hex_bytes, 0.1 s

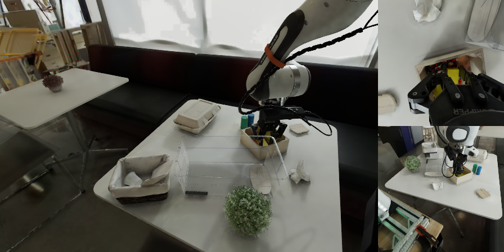R 267 541 639, -2 98 -17, -100 -3 -8, 38. Camera 573, -4 56 83, 100 7 0

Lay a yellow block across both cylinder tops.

8037FC8028008008008DC
